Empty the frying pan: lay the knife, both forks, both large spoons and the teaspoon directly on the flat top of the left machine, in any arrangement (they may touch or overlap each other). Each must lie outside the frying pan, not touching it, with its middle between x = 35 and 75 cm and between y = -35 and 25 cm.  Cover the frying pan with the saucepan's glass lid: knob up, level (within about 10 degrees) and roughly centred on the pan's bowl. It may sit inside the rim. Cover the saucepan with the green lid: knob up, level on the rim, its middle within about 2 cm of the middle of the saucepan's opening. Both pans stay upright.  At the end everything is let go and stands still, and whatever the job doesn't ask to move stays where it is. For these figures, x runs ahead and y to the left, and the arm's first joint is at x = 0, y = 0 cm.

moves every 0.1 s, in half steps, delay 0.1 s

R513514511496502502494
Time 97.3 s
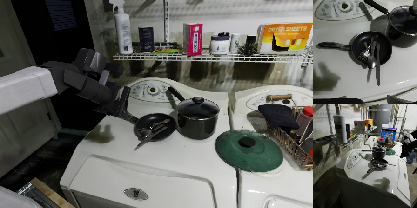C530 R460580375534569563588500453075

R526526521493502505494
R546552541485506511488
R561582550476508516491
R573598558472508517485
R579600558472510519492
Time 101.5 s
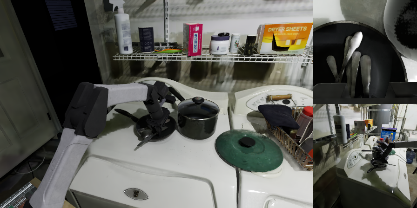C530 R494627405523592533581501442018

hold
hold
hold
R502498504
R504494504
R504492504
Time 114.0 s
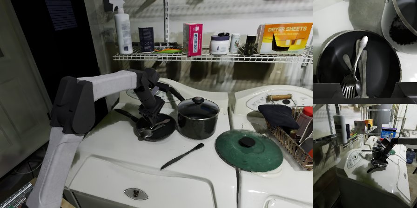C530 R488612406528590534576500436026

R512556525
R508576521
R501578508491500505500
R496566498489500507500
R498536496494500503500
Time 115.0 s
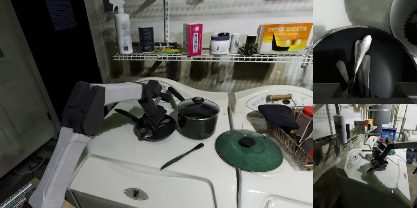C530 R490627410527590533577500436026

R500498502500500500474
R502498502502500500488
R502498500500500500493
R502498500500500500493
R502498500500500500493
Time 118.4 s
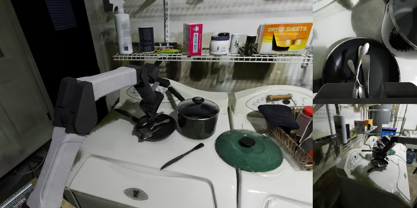C530 R489608409530588536576501436008

R500512500
R500512500
R500512500
R500512500
R500508500
hold
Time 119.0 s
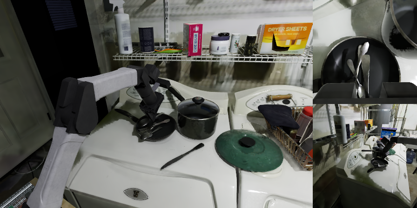C530 R489610408529589536577501436007

hold
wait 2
R480500498502494498493
R460500494502490498493
R421500484502480498493
R392480479506474497493
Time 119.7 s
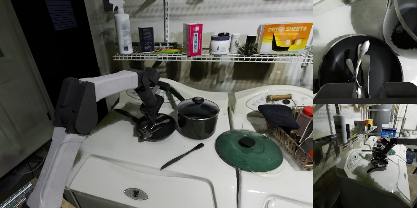C530 R488614407528589535578500437008

R366458489515466493493
R358452492517462494493
R358468492515462493493
R360488492513462495493
R361504498511460495493
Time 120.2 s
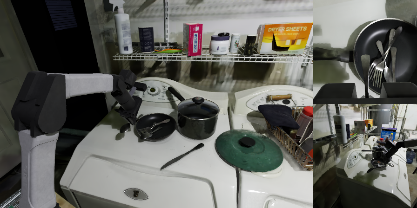C530 R462612406521585548590502457008

R363512504508460497493
R366514513511460495493
R370516515511460495493
R400538512508470497493
R433558509506480497493
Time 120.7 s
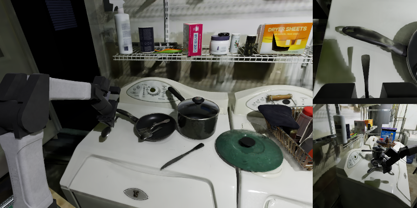C530 R438618411510582556598501481008

R466568499502490498493
R481580486494494499493
R486568475490496501493
R488544475490498501493
R488520481494498499515
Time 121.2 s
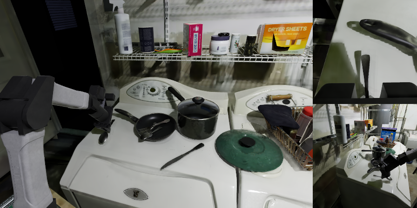C530 R433627414508580560599501486008

R489512487498498500515
R489502487498498500514
R489494485
R489494485
R489492487
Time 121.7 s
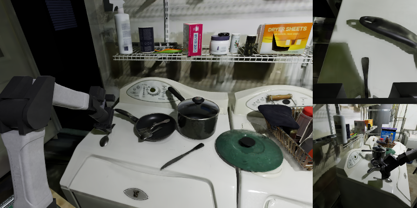C530 R433628413507580559599501486022

R491492491
R491490491
R491490491
R491490491
R491490493
R493490493
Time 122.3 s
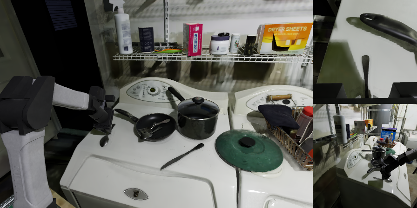C530 R433628413507581558599501487022

R496490496
R498494496
hold
hold
hold
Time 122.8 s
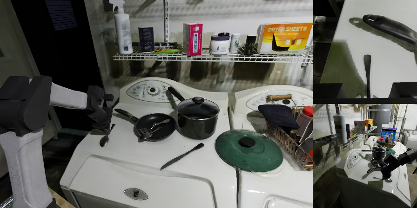C530 R432627412507581559599501487022

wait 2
R502480500
R502458500
R528428505500506500500
R554400520506512501500
R596406528510520499500
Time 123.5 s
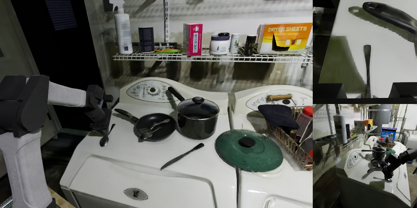C530 R432624407506586551599501487022

R631428521508528499500
R644458509500530500500
R642478504496528504500
R640498506493528505500
R639512502489528505500
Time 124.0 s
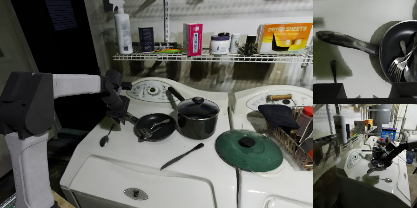C530 R456611407516585549595500468022

R635514500489526505500
R633510501491526505500
R614508503496522504495
R596510506498518502495
R559514508498510502500
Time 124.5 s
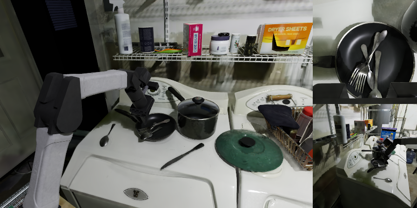C530 R480610404522589539587500451017

R535516512
R521518510
R519518508
R519520508
R519520508
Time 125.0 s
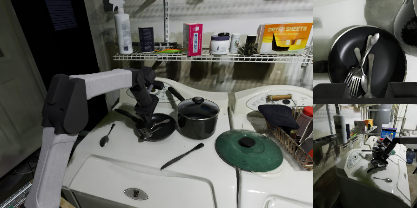C530 R484610405522590539586500449017

R518518506
R514510501
R508500501
R502496502
R500496504
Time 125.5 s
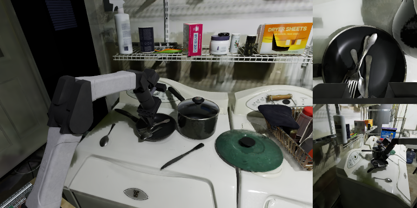C530 R486613405522590537586500448017

hold
hold
hold
hold
R500518504502506498500
R499534506504512496500
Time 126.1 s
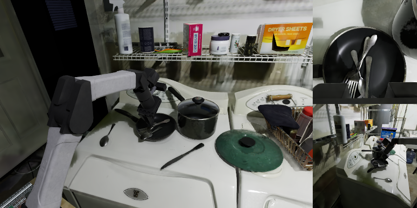C530 R487612406523589539586500449017

R494564499502518500500
R483586484495520506500
R484576480491518505500
R486566478487514507500
R490550483487510505500
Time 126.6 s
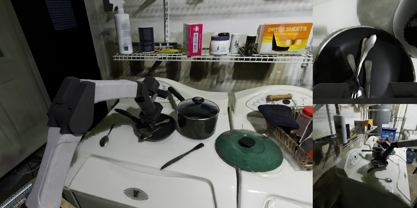C530 R487622407525588540582502443017

R489542485490506503500
R491530487492506501500
R491522487494506501500
R491520487494506501500
R491522487494506501500
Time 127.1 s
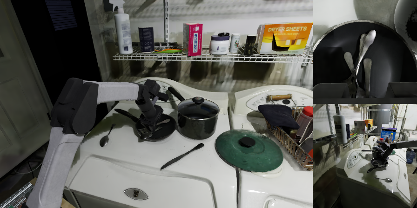C530 R487625407525589538581502442017

R491518489494504499500
R493512493
R494504499
R496500502
hold
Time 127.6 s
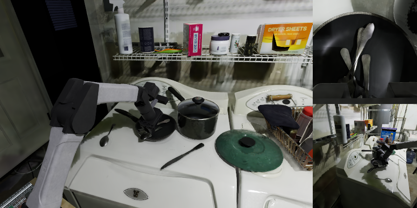C530 R486627405526590535580500440017

hold
hold
hold
hold
hold
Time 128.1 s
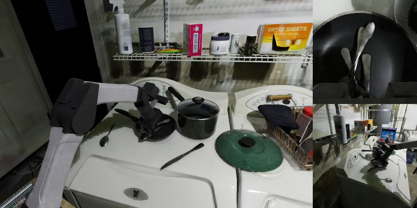C530 R486628405526590535580500440017

hold
hold
R500496502
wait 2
R500496502
hold
R500496500
hold
R500496500500500500483
R500496500500500500483
R502496500500500500490
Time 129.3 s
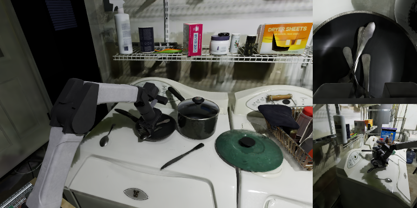C530 R486628405526590535580500440010

R502496500500500500490
R502496502500500500490
R502496502
R502494502
R504480504504500498490
R505466507508500497490
R505446507508500497490
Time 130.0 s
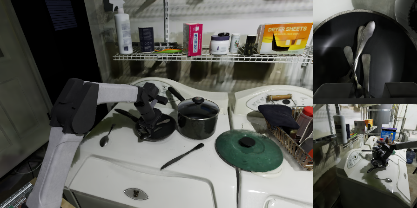C530 R486628405525591534580500440010

R503426506508500497490
R505402509511500495490
R511386515513500491490
R509388515515500491490
R509398513515500491490
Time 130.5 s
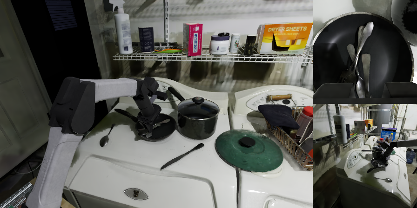C530 R485620403524592532580500440010

R507426509513500493490
R505450509511500495490
R505464507509500495490
R503466506509500495490
R505466507509500495490
